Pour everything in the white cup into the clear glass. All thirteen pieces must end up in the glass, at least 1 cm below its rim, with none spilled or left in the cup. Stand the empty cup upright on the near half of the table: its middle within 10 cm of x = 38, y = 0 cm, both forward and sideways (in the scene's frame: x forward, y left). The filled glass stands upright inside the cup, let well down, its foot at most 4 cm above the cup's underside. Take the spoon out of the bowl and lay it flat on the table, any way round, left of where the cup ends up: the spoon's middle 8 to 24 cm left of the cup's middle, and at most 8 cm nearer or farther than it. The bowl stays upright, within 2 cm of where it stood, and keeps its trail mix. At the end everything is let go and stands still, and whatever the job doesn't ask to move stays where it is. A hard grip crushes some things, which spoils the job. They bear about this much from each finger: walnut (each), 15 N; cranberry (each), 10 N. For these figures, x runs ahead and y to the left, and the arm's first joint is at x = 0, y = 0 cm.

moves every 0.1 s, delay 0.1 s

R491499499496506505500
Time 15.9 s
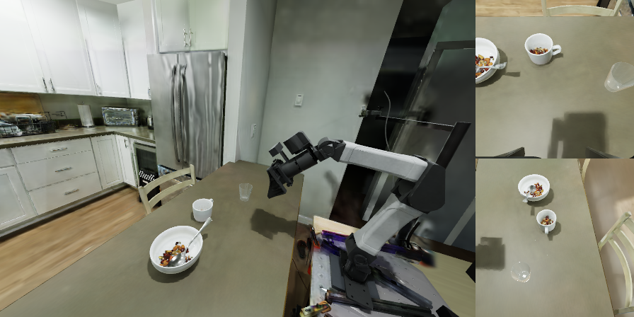C521 R542582388436570530542500591074

R483499497492513509500
R466503491485522516500
R453509486478529520500
R440521480471535523500
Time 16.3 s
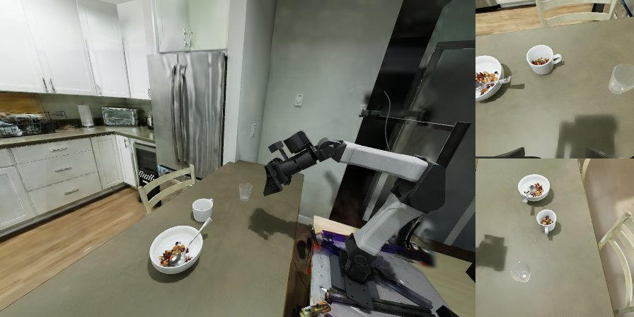C521 R534579385430563533553515583074

R433531477466539524500
R432535475464541524500
R432533476463543525500
R434531478464543525500
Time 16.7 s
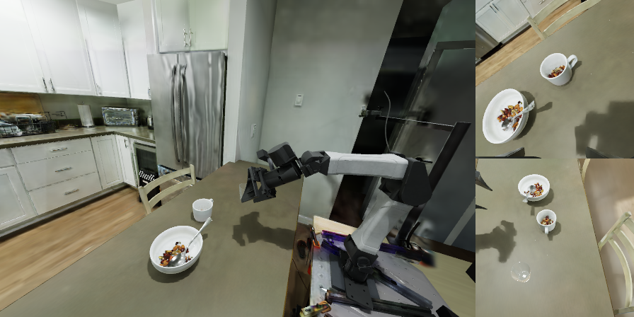C521 R514589374430561537570550552074

R435532478465542525500
R443533479470537521500
R450532480474533517500
R463523487482523512500
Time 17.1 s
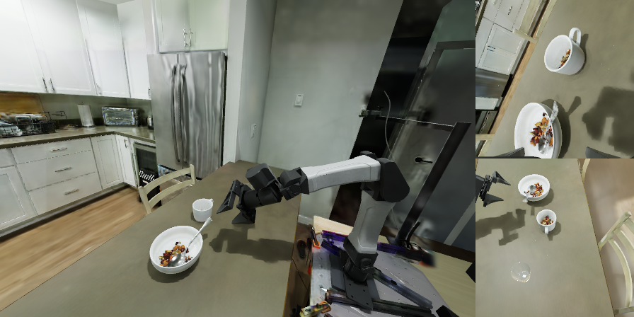C521 R496601364433561543570571509074

R472513492489516508500
R484503499494510506500
R491500503497507504500
R496504504499505501500
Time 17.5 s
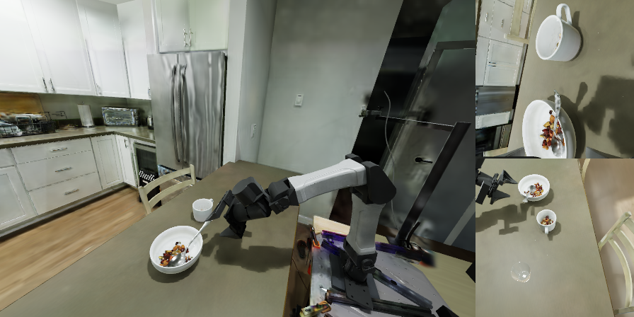C521 R490602360433560545565576496074

R498507503500503500500
R498508503
R498508503
R499509502
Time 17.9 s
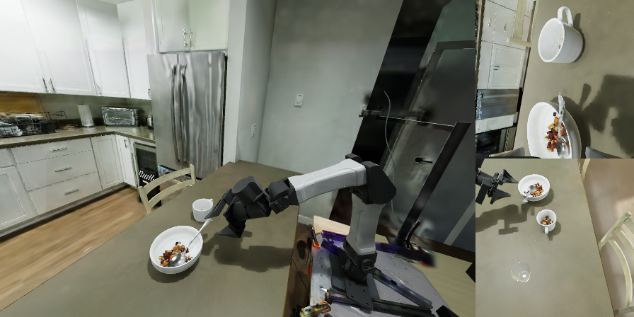C521 R489602361433559546564577494074

R500508501
R500505501
R501502500
hold
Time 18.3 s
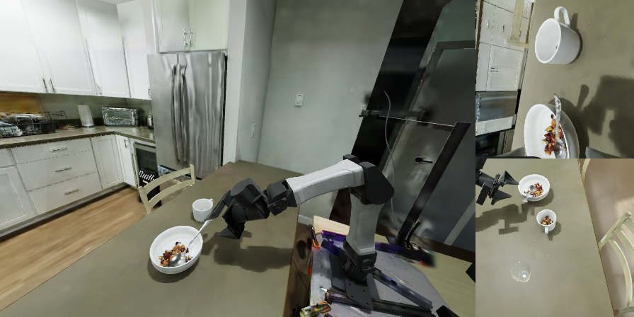C521 R489604361434559547564576494074

hold
R491493503503498507495
R482484505507496515495
R479489511513494522493
R481498518518493524493
R484513524517494519493
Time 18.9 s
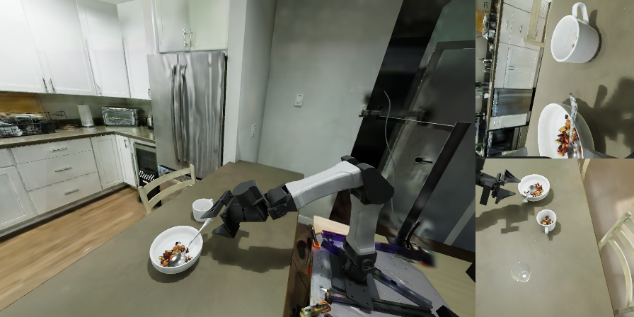C521 R484603363424544547551586503056

R483519525515495515493
R483517519510496509493
R485516512505496504493
R488507506503496502494
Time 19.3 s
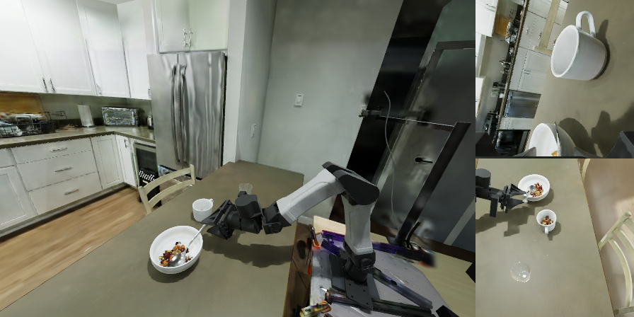C521 R480613371421533551545589512051

R490502504502497501493
R492496503501497501493
R493492502501498502493
R496492501501498502493
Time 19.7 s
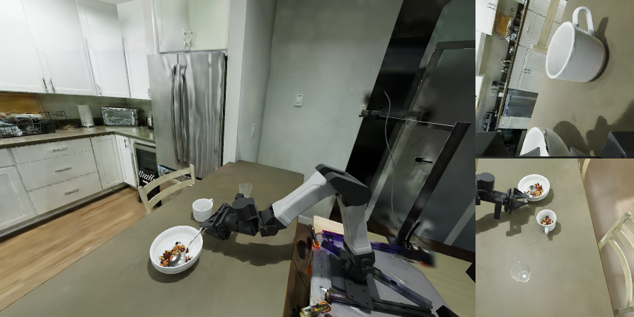C521 R478615372420533550545589513026

R497495500501498501493
R498496500501498500493
R498497500501498500494
R498497501501498500493
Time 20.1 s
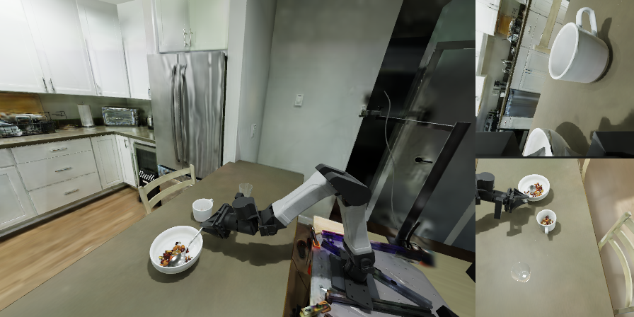C521 R478614372420532550544589513019

R498497501500499500493
R499499500500499500495
R500500499500499500493
hold
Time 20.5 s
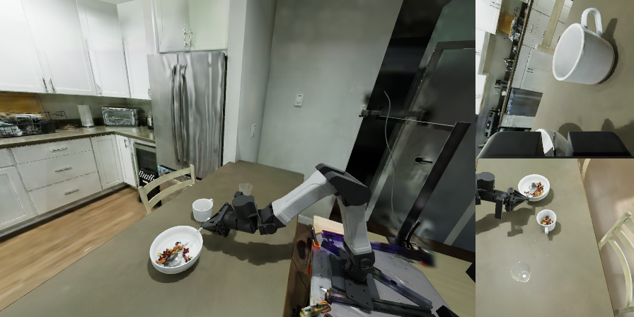C521 R477613372419532549543589515002

R501501500500500500496
R501501500500500500495
hold
hold
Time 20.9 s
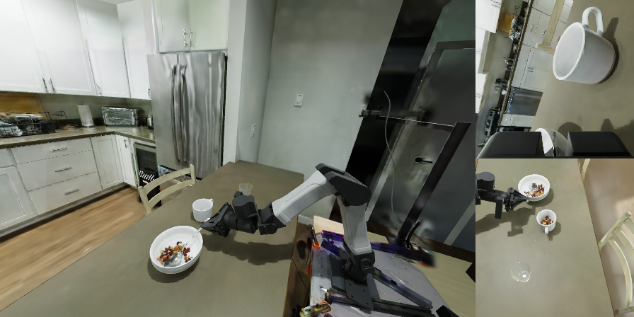C521 R477613372419532549544589515002

hold
R501501500500501500496
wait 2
R501501500499500500507
R501499499498500501490
R501497498496500502500
R502488498492499505499
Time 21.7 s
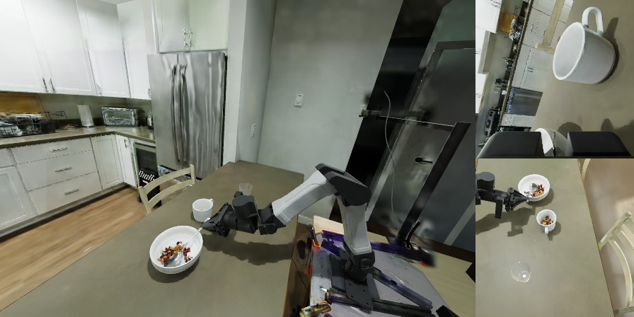C521 R477613372419532549543589514002

R503481497489499509499
R506474498483499512499
R509466497478499515499
R517464495474497510499
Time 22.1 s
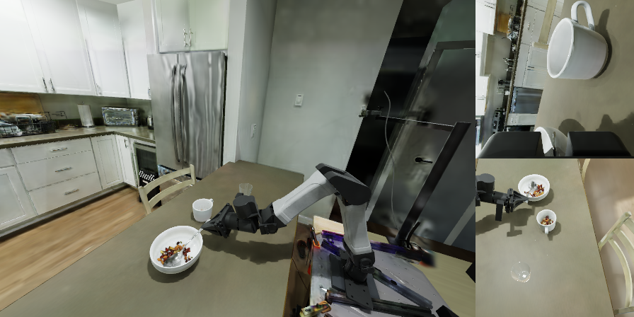C521 R479613372417534545539592502002

R526467492471495504499
R542476488470490489499
R556486484470485477499
R560500484473482471499
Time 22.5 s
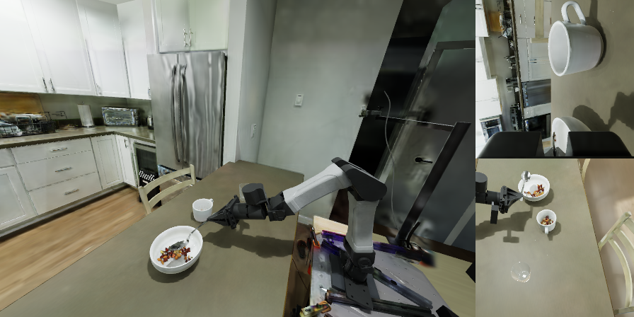C521 R488603372416545531540589481002

R559507484475480469499
R550526485479481472499
R546540485482482475499
R539550486486485479499
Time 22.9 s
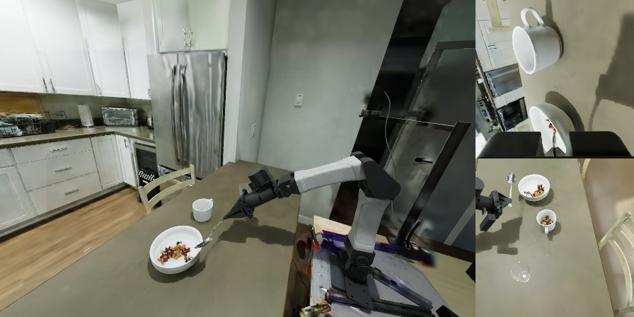C521 R501606373427568509563572471002

R532555488488487481499
R524557491491491485499
R520553493493493488499
R514538493495496493499
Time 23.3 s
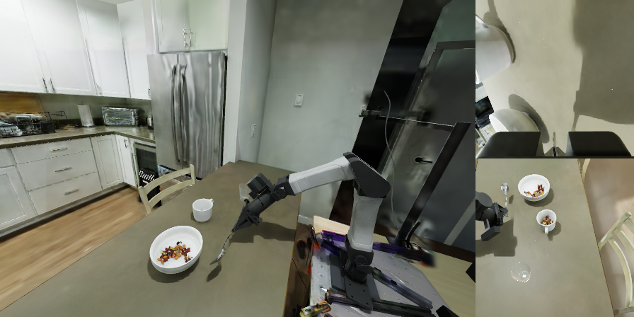C521 R508620372437578497575559471002

R507524495497497497499
R502511496
R500506497
R501503497499498501517
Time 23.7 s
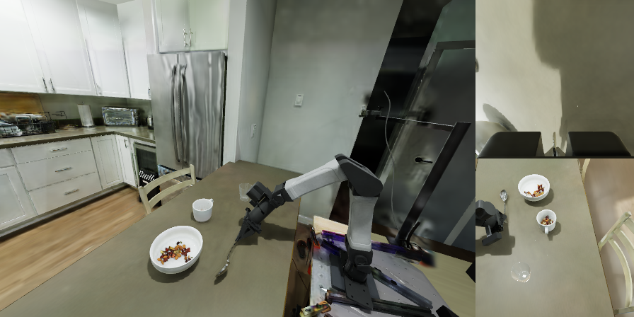C521 R511629371442581494578554470002

R501503497499498500517
R501502497499498500515
R502503498
R502503498
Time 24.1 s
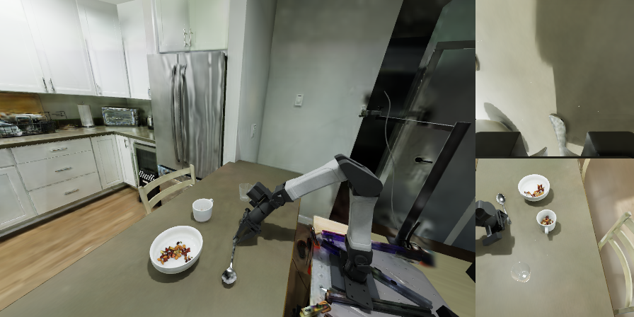C521 R511628370441580494578555470018

R502504498
R502504499
R502503499
R502502500
